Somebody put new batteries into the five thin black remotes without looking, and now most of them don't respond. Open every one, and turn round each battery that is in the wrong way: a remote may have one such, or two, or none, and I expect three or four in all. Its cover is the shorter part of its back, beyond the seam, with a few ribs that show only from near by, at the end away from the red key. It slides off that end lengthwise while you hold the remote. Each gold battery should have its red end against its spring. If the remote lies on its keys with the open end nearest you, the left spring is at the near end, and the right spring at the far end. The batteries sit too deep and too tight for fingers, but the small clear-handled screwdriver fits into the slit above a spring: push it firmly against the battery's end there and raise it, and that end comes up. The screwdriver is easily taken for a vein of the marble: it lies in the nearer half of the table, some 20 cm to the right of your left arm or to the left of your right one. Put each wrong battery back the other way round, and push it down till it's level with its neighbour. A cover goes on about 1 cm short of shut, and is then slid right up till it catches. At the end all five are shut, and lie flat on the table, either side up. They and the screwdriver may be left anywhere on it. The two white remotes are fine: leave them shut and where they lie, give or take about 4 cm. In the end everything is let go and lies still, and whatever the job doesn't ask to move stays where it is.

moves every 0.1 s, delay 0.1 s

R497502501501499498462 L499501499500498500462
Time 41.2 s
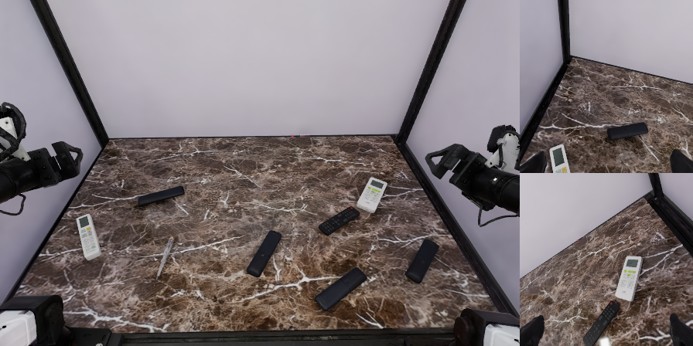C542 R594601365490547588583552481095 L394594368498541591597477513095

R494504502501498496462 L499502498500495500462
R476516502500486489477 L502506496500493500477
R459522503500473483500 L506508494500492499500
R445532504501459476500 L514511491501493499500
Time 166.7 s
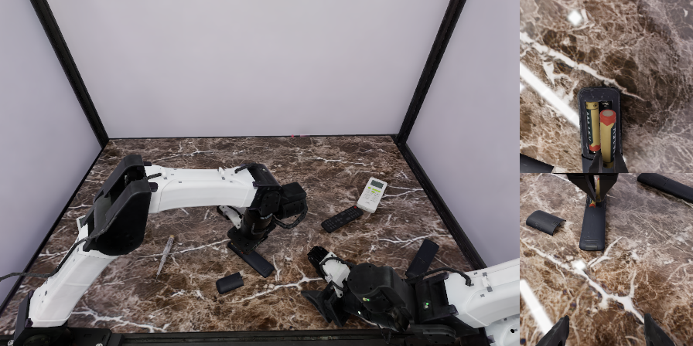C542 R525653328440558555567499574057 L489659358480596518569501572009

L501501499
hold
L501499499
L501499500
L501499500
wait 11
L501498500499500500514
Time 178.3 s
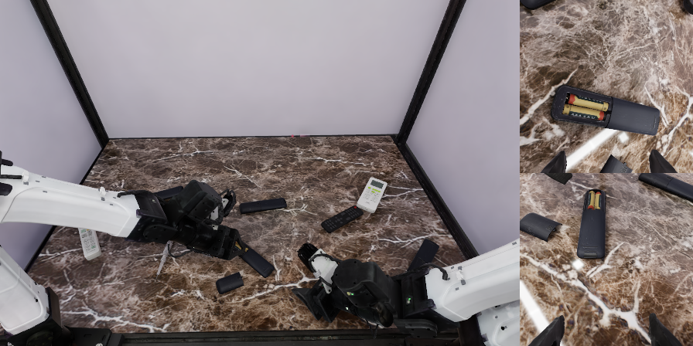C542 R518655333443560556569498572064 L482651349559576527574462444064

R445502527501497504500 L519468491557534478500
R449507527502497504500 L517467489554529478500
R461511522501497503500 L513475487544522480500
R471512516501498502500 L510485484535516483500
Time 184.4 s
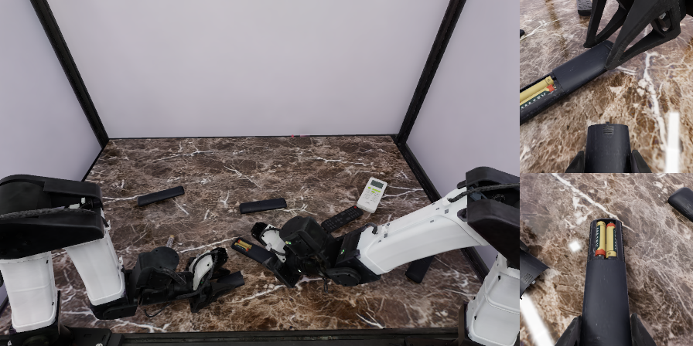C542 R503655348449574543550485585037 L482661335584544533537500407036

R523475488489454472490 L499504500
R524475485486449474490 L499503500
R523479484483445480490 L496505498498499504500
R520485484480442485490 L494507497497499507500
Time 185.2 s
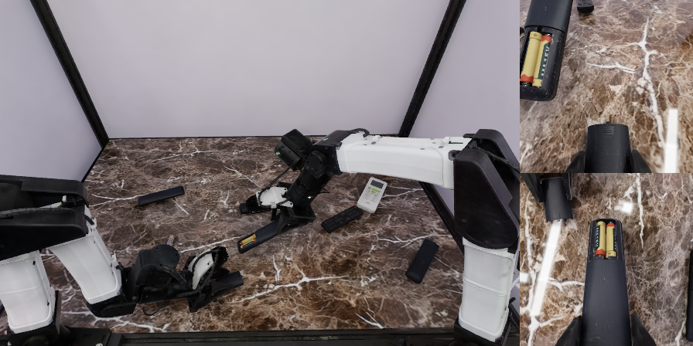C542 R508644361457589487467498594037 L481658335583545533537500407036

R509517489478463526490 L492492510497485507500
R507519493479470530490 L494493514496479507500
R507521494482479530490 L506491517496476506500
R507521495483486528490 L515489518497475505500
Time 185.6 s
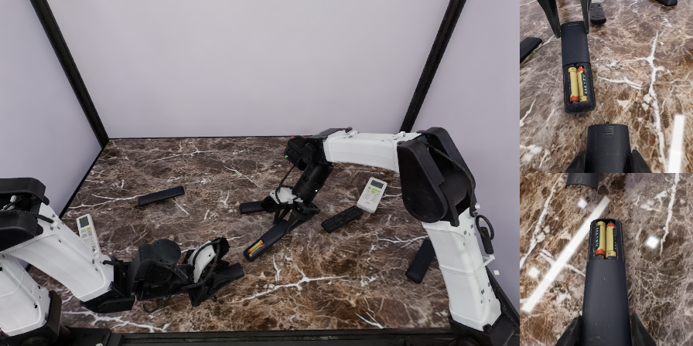C542 R511655365448576461441502581037 L483652337578547542547501412036

R507516494486492522490 L523492520497480503500
R506513495488495516490 L526496522498484502500
R505510492490497509490 L522512528497488503500
R506510491492498504490 L520520532498491502500
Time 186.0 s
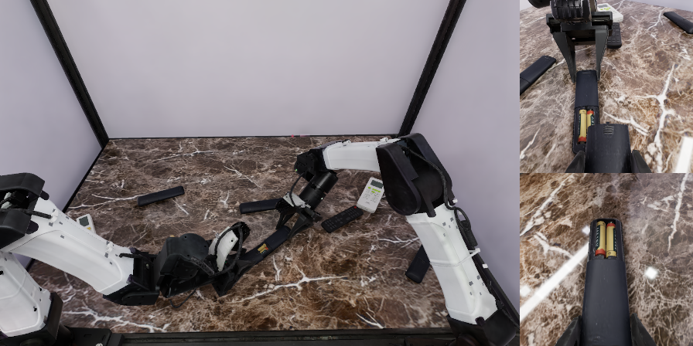C542 R512662367438562452437497577037 L495647343573545552558499419036

R505506490493499501490 L510525526498493503500
R506505490494499500490 L501525520498494503500
R505504490494499499490 L499513510498496501500
R506504490494499499490 L500503506499497499500
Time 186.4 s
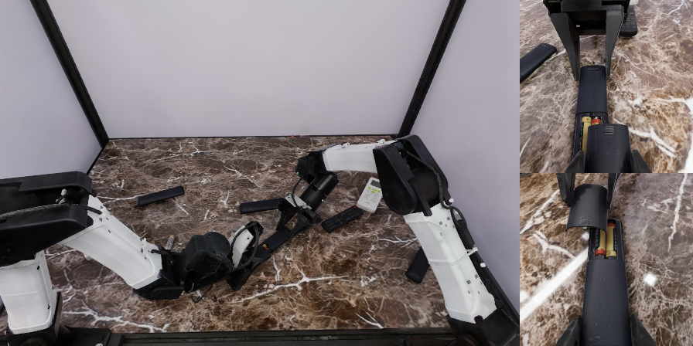C542 R512662367437560451437496577037 L497657348568551554561502421036

R506504490494499499490 L501496506500497498500
R506504490494499499490 L501496506500497498500
R505504490494499499490 L500497505499497499500
R505503491495499498490 L499497505499497499500
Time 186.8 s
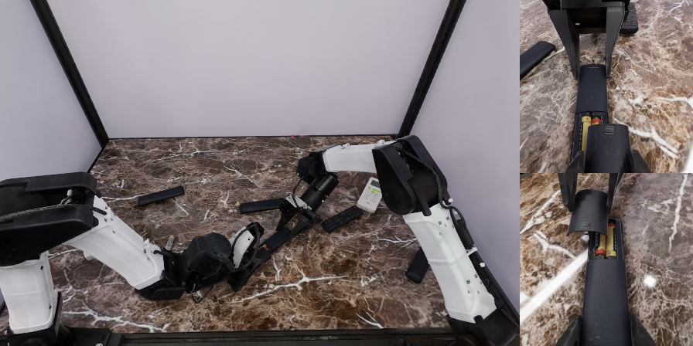C542 R512663366436558450437497577037 L498656348568550554561501421036

R504501492496500498490 L498499505499497499500
R503501495498500498490 L497500504
R502501496 L497501502
R502501496 L498501501
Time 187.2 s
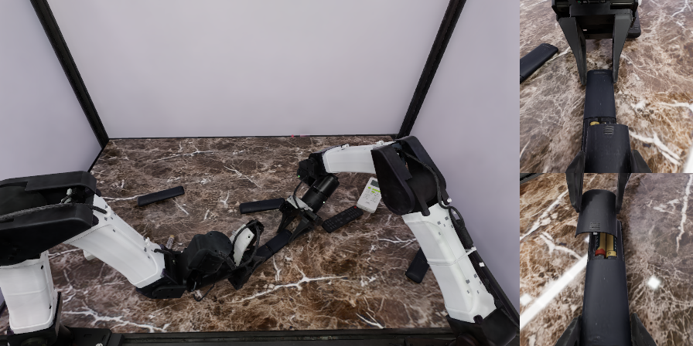C542 R513663365437558448436499577037 L498656349568549555563500422036

R502501496
R502501497
R502501497
R501501497
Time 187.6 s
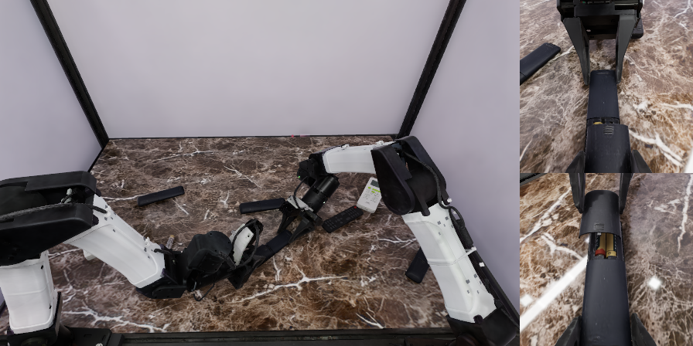C542 R513663365437557448436499577037 L498656350567549555564500423036

R501501498
R501501498
R502501499
R501501498
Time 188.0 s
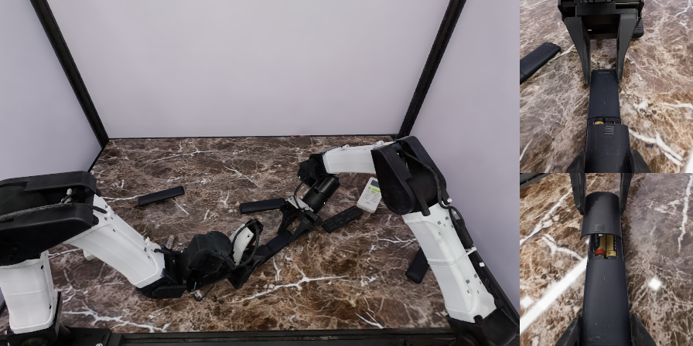C542 R513663365436557448436499577037 L498656350567549555564500423036

R501501498
R501501498
R501501499 L500502500500500500490
L500505501
L501507502
L501510503
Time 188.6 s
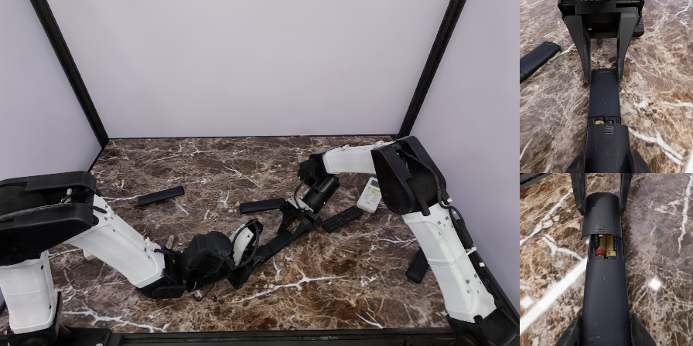C542 R513663365436557448436500577037 L498657349567550555564500423036

L501510503
L503507504
L504505504
L505505504501500497490
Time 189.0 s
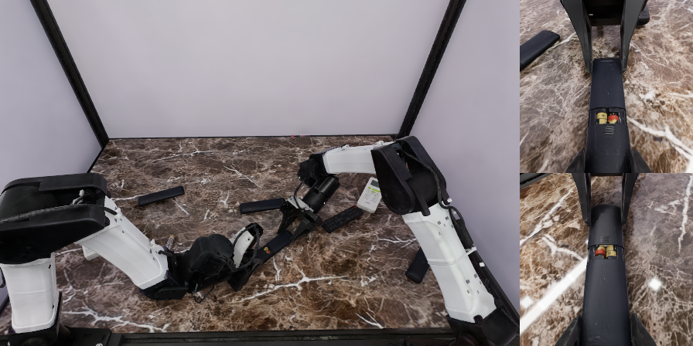C542 R513663365436557448436500577037 L497660350566551555564501423036

L504504503
L503503502
L501503501
L501503500
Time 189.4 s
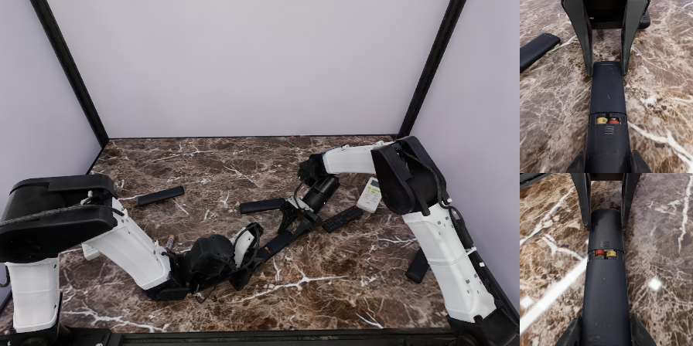C542 R513663365436557448436499577037 L498660351566550556565500424036

L501503500
L501503500
L501503500
L501503500
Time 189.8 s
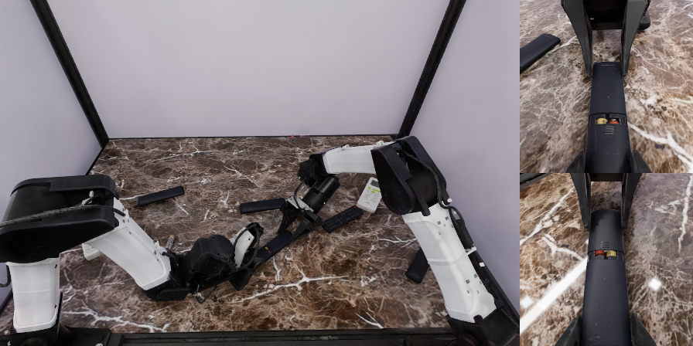C542 R513663365436557448436499577037 L498660351567549556565500424036

L500503500
L500502499
L499502499
L499502499
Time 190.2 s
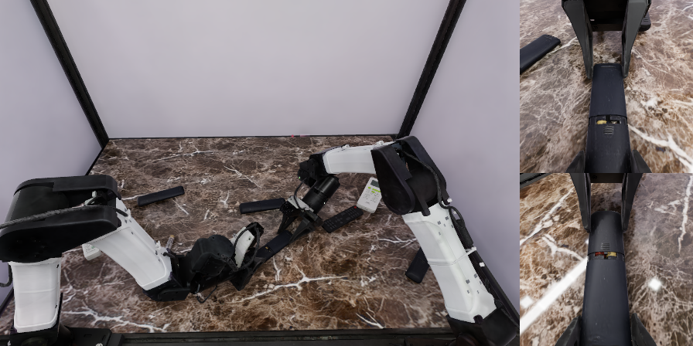C542 R513663365436557448436499577037 L498661351567549556565499424036

L499502499
L499502499
L499502500
L499502500
L499502499
L499502500
L499502499
L499502500
L499502500
L499502500
L499502499
L499502499
L498502499
L497506499499501503490
L496510499499501504490
L495514499498501506490
L495515498498501506490
L497513501498501505490
L498512504499501504490
L500510507499501504490
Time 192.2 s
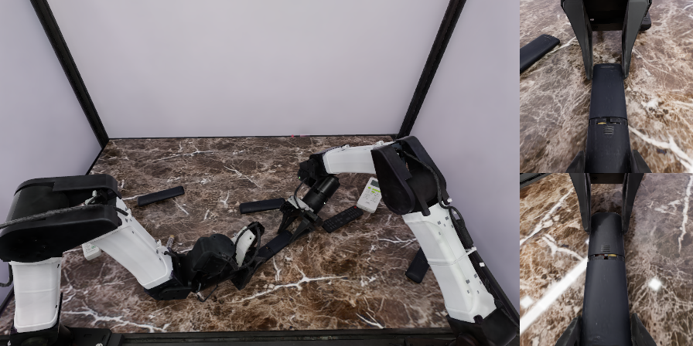C542 R513663365436557448436499577037 L499661352567549556564499423036

L500510507499501504490
L501508509499501503490
L502507511
R499501498 L503506513500500502490
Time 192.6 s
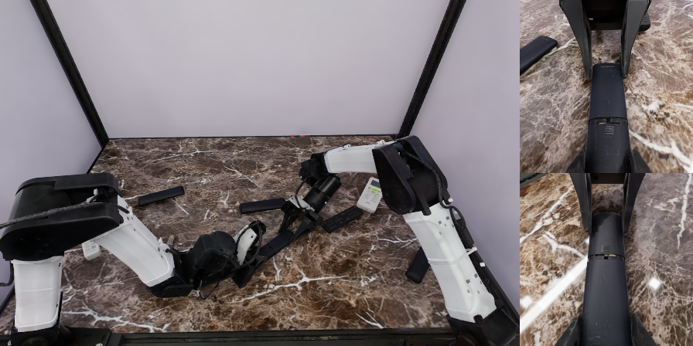C542 R514663365436557448437499578037 L500661353567550554563500422036

R498500497 L503505513
R497501496 L504504514501499500490
R496500495 L505502515
R495500494 L506501518
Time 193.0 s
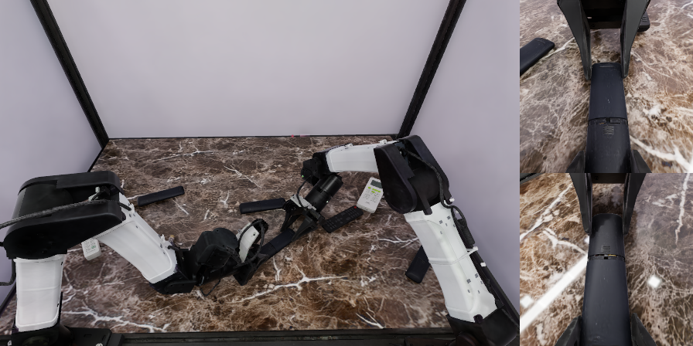C542 R516663366436558449438500578037 L501661354568550553562499421036

R494500493 L505500517
R492500492 L505499519502498498490
R491500491 L505498521502498498490
R490500491 L507497523503497497490
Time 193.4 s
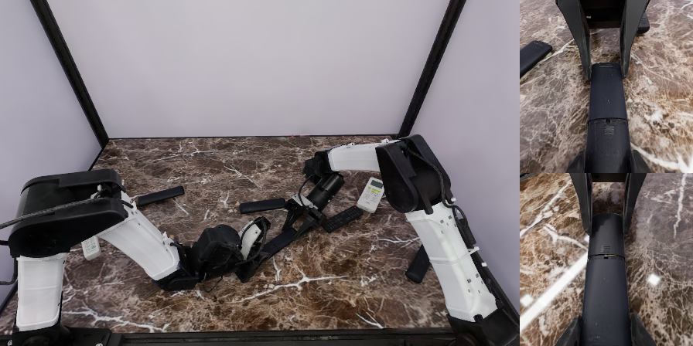C542 R517663367436558450438500579037 L502661355569550552560499420036

R490500490 L506497523503497497490
R489500490499497500490 L504496523503496497490
R488500489499497501490 L505494525503496497490
R488500488499497501490 L507493528504496496490
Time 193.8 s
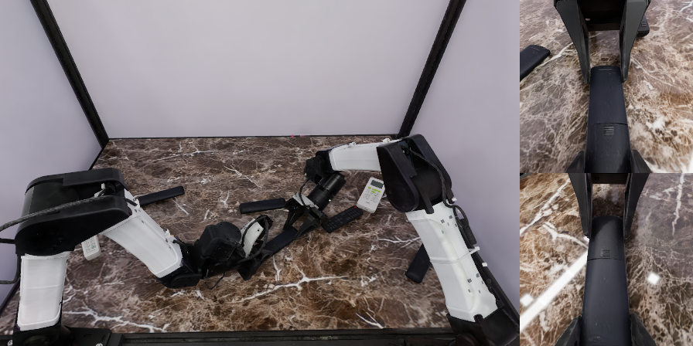C542 R517663368436559451439500579037 L503661357570550551559499420036

R487500488499497501490 L507493527504496496490
R486500486498496501490 L507492529504495496490
R484500484498496501490 L500500500500500500490
R483500484498496501490 L500500500
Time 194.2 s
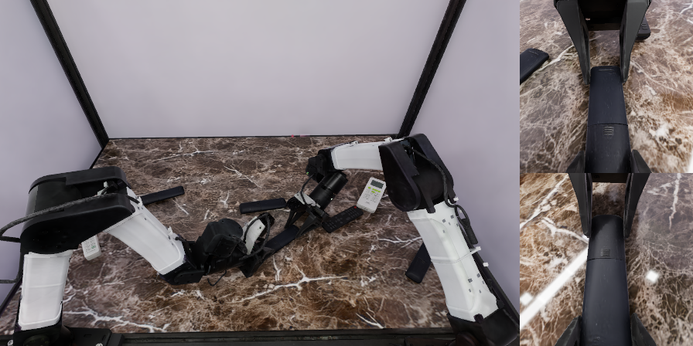C542 R518663369436560452440500580037 L505661358571550550559499419036

R483500483498495501490
R483500483498495502490
R483500483498495502490 L496500498500498500490
R483500483498495501490 L494500495501497500490
R483500483497496501490 L492499493501496500490
R483500483497496501490 L490499492501495500490
R483500483498495501490 L487499492501493500490
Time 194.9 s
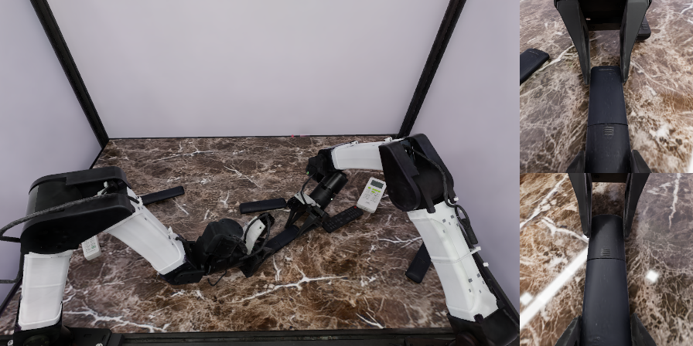C542 R518663369436560452440499580037 L504661358570550551559499420036

R484500484498496502490 L486499491501493501490
R486500486497497502490 L488499493501494501490
R489500489497498502490 L490499496501495501490
R490500490497498501490 L491499497501496501490
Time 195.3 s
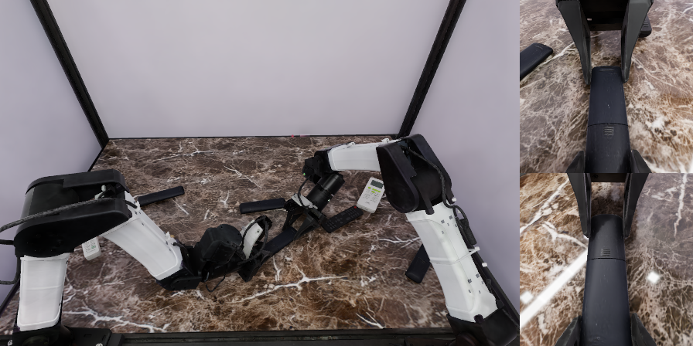C542 R517663367437560451438499578037 L503661356568550553562499422036

R490500491497498501490 L491499498501496501490
R491500491497498501490 L491498498501497501490
R491500491497498502490 L491499498501497501490
R491500491497498502490 L492499499501497501490
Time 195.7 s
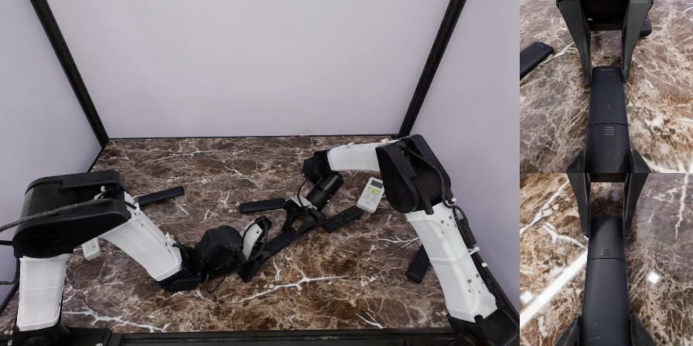C542 R516663366437560450437499578037 L502661355568550554563499422036

R494500494 L495498501501497500490
R496500496 L497499502
R497500497 L498499502
R497500497 L498499502
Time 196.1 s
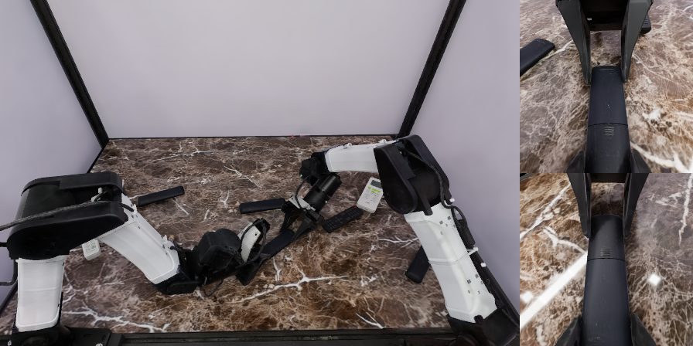C542 R515663366438559449436499577037 L501661354567550555563499423036

R497500497 L498499502
R497500497 L498499503
R497500497 L498499503
R497500497 L499499503
R497500497 L499499503
R498500497 L499499503
R497500497 L499499502
R497500497 L499499502
R498500497 L499499503
R497500497 L499499503
R497500497 L499499502
R497500497 L499496502501499500523
R498500497 L499494502501499500523
R498500497 L495496499499500503518
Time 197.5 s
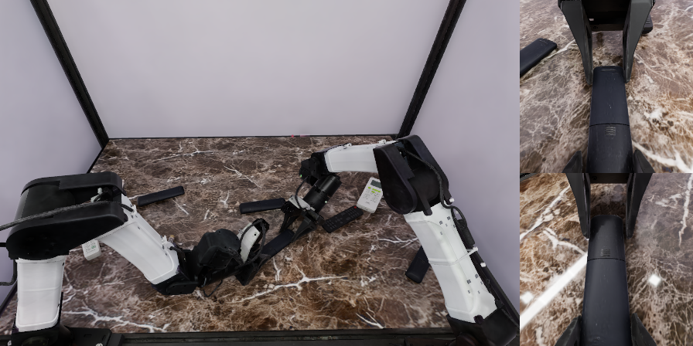C542 R514663365437558448436500577037 L500662355564551557566502425057

L497495493497503503500
L493481488494504502500
R503501502 L490470484492505501500
R508489502501500496490 L488461485483506497500
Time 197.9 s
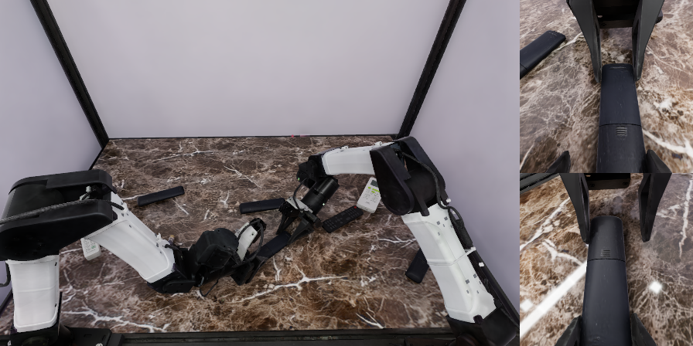C542 R511663363435554446436500577037 L496659353562555555565503424058

R513477502501500495490 L488457489474505492500
R516469505504502496490 L489461493460504486500
R517461511508504499490 L493466491449504482500
R524456514511510503490 L499462496441502477500
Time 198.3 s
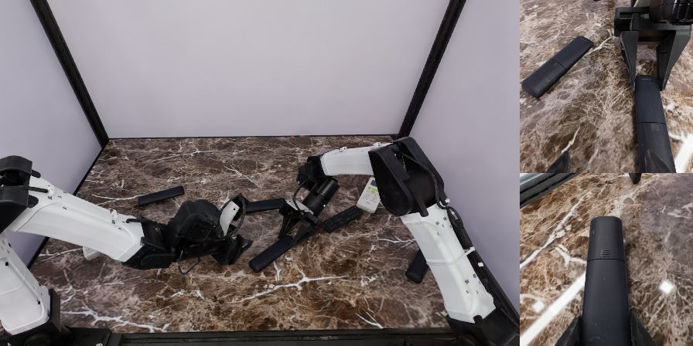C542 R514662360440555443435508576037 L486647359561563548571484431058

R530452516513516505490 L503455500436500473500
R545455513512524506490 L504454501434498470500
R553462514513529506490 L505455499433498469500
R560473508513532506490 L506460497432498469500
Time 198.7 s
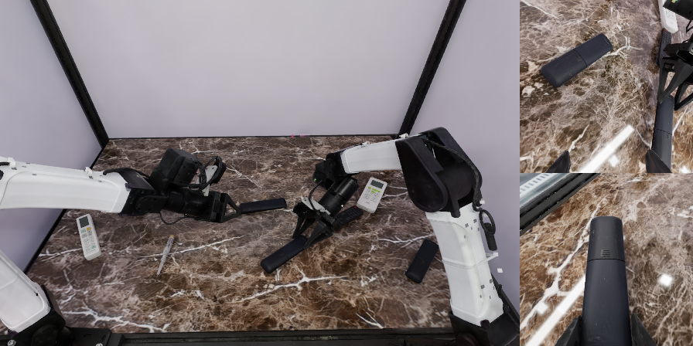C542 R527654354433557452447509584037 L480635371570566526571440463058

R561481506513532507490 L507465498431499469500
R555492506514527507490 L506465501431499468500
R549499508514523507490 L506461504433499466500
R536509513513517506490 L506461508439500466500
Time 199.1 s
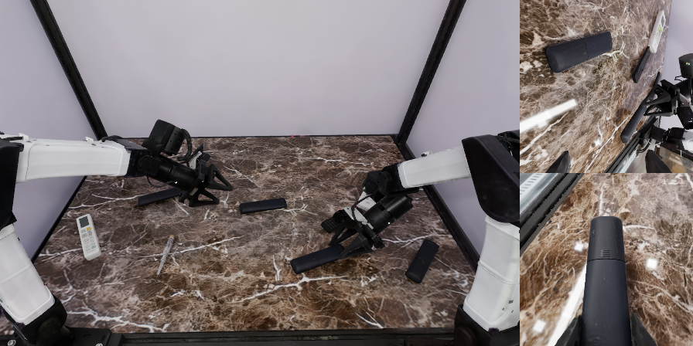C542 R546655347424558472472509596037 L475632380582557503556419515058

R527515514512513505490 L505463511445500467500
R516514518513508505490 L505471506458503472500
R509513519511506505490 L506477501470505477500
R505510518509504504490 L510475496483507481500
